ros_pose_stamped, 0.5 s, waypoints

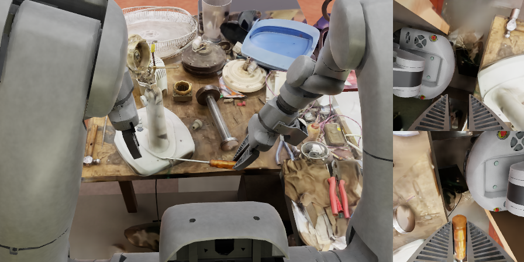R 421 -115 88, -2 39 -92, -99 12 7, 20. L 385 156 213, -3 -13 -99, 97 23 -6, 29. Camera -121 36 868, 65 -4 -76, -4 -100 1
right_pose: {position: {x: 0.4213, y: -0.1154, z: 0.0882}, orientation: {x: -0.645, y: 0.738, z: 0.155, w: 0.123}}
right_gripper: {position: 0.0202}
left_pose: {position: {x: 0.3851, y: 0.1565, z: 0.2131}, orientation: {x: 0.617, y: 0.784, z: -0.061, w: 0.027}}
left_gripper: {position: 0.0292}

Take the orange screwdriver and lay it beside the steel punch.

right_pose: {position: {x: 0.4127, y: -0.0420, z: 0.0745}, orientation: {x: -0.708, y: 0.655, z: 0.218, w: 0.150}}
right_gripper: {position: 0.0000}
left_pose: {position: {x: 0.3851, y: 0.1566, z: 0.2131}, orientation: {x: 0.617, y: 0.784, z: -0.062, w: 0.027}}
left_gripper: {position: 0.0303}
